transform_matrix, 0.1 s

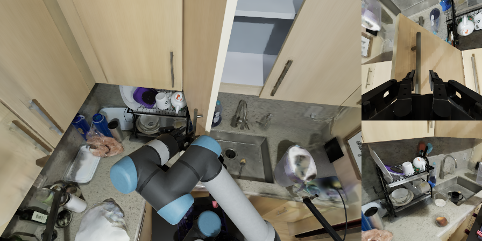R 205 137 747, 75 -47 -46, 53 85 0, 25. Camera -156 133 1300, 60 4 -80, 6 -100 0
matrix: -0.393 0.531 0.751 0.205 0.242 0.848 -0.472 0.137 -0.887 -0.003 -0.462 0.747; gripper: 0.025

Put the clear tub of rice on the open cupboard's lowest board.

matrix: -0.409 0.499 0.764 0.200 0.234 0.866 -0.441 0.140 -0.882 -0.002 -0.471 0.752
